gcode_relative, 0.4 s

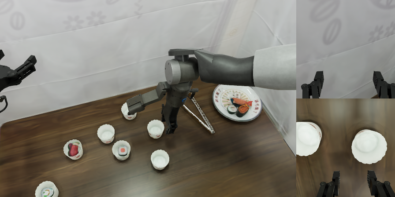R 447 -117 97, -2 11 -99, 99 -13 -3, 41. L 574 212 416, 82 -56 -14, -56 -83 0, 72. Camera 123 74 801, 52 -20 -83, -36 -93 0

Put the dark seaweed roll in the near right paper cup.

T1 G91 G1 X1.8 Y-56.1 Z-3.4 A-1.2 B1.0 C-0.3 S39.7
